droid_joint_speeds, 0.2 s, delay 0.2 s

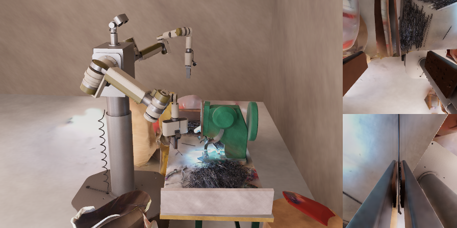R joints -29 71 -102 -119 -87 -34, 363 -119 68, 0 1 -100, -88 -47 -1, 3. L joints -20 33 -112 -107 102 -57, 407 381 382, 0 1 -100, 0 -100 -1, 84. Camera 522 -1837 901, -10 93 -34, 99 11 0

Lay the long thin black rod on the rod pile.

[0.12, -0.62, -0.07, 0.18, 0.18, -0.34, 1.00, 0.00, 0.00, 0.00, 0.00, 0.00, 0.00, 0.00]
